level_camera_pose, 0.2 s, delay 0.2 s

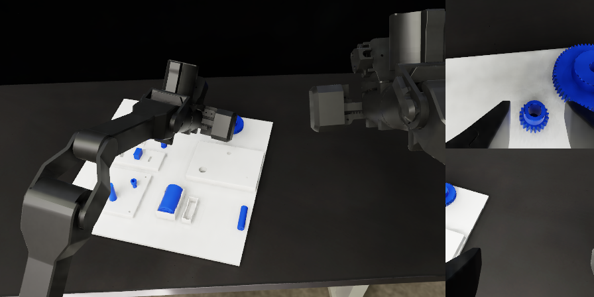R 207 433 494, -5 64 77, 100 -2 8, 58. L -52 649 697, 26 65 71, 94 1 -34, 29. Camera 716, -1 73 68, 100 1 0
R552608373495564577600498508058 L487662424526565571594501466029

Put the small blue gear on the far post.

R552608373495564577600497508059 L487663425526565572594501465030
